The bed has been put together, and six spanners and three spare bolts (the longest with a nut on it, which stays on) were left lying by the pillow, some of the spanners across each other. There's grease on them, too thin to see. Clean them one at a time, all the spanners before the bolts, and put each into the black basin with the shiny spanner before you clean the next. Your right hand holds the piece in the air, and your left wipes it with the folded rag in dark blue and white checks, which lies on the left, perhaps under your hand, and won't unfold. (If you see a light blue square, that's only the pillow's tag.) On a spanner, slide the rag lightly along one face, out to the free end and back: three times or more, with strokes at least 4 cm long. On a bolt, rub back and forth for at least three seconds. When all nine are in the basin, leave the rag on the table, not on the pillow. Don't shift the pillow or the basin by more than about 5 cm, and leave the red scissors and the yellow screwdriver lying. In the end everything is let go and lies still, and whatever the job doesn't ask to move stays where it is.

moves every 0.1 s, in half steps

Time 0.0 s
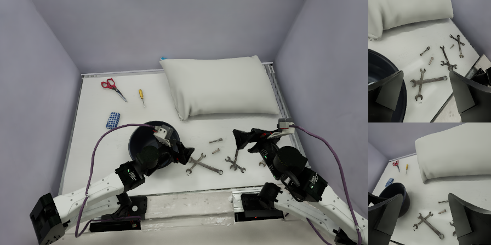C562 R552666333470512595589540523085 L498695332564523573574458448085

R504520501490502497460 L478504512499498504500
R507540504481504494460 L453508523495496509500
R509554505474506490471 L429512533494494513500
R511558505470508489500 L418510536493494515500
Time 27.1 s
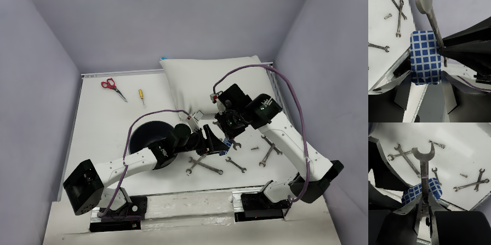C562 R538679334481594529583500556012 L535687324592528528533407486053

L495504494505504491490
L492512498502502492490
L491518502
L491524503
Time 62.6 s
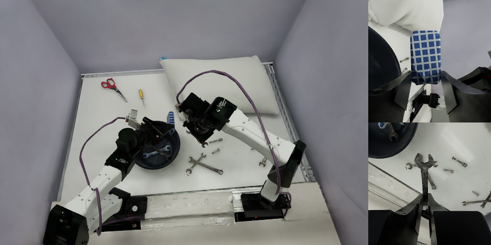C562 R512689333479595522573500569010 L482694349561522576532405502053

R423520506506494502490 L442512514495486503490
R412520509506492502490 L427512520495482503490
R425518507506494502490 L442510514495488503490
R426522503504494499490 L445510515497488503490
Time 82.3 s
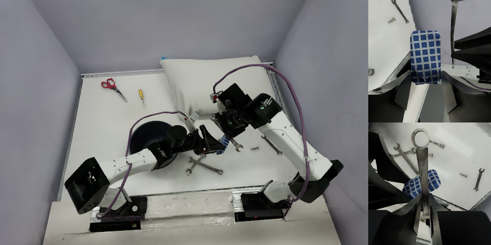C562 R538679335481594529583499555013 L533692327592525530530406486052

hold
hold
hold
L499480502
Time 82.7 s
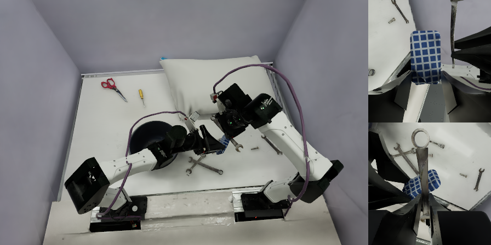C562 R538679335481594529583499555013 L533691327592525530530406485052

L499460502
L499446502
L496440499
L485458508500496500490
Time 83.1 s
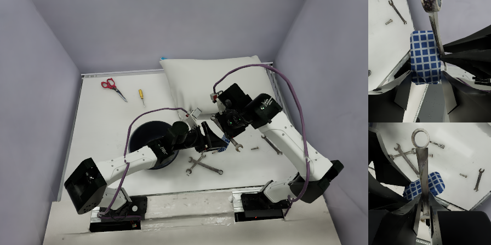C562 R538679335481594530583500555013 L534687328592527529532406486052

L477464522501490496490
L465464548504484495490
L451464571504476493490
R503504497 L450464577504476493490
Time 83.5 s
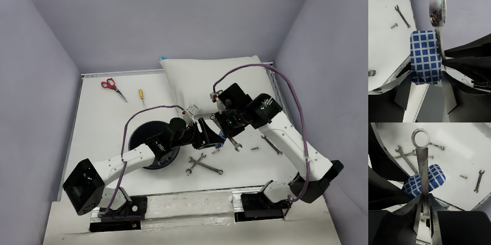C562 R538679335480593531583500555013 L530687333589529534534407489052

R505504497 L448464576504474493490
R505504497 L446466574504474493490
R506504495 L449468566504476493490
R506504495 L451468558504478493490
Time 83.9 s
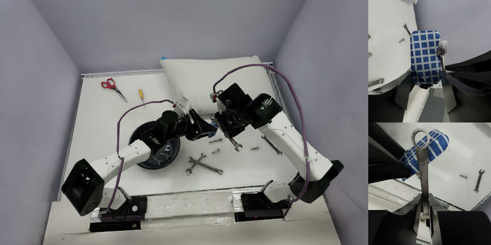C562 R538679335480593530583500555013 L524686343586529543535407492052

R502502499 L458468548504482493490
L482470518504492493490
L500470492504500493490
L525470459504510493490
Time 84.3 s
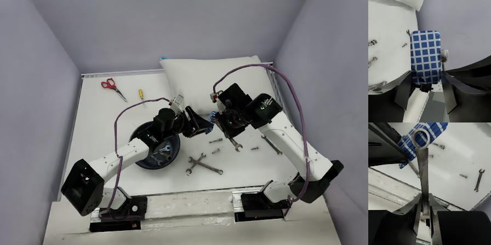C562 R538679335481593530583500555013 L521686346584529546535407494052

L537472438504516493490
L548472423504520493490
L545472422505522491490
R496500505 L541472420505520491490
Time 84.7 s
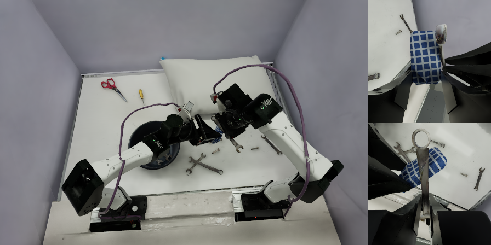C562 R539679334481594529583500555014 L529686335588530536535407490052

R496500505 L539472420505522491490
R496500505 L535472425505520489490
R496500505 L528470433505518489490
R490498514507500504490 L513468462504512487490
